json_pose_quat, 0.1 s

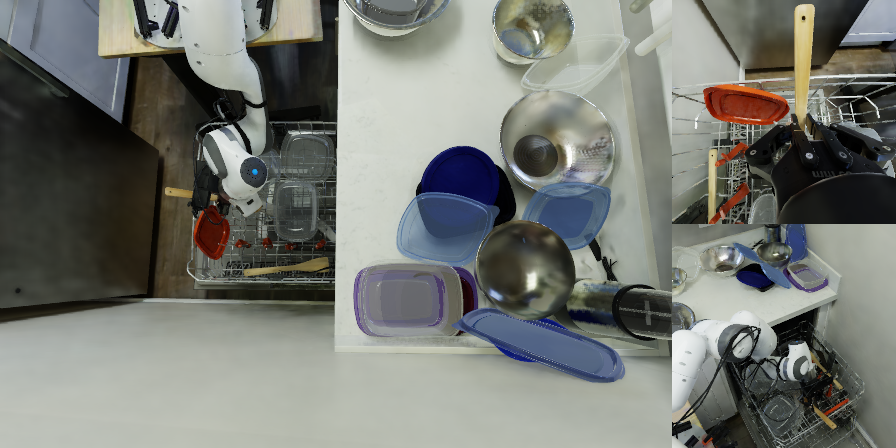R 585 -27 -253, -6 -54 -84, -99 12 -1, 20. Camera 859 327 752, -15 2 -99, 9 100 0
{"arm": {"position": [0.585, -0.027, -0.253], "rotation": [0.211, 0.635, -0.719, 0.190], "gripper": 0.020}}

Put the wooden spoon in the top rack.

{"arm": {"position": [0.589, -0.021, -0.268], "rotation": [0.209, 0.633, -0.722, 0.185], "gripper": 0.000}}
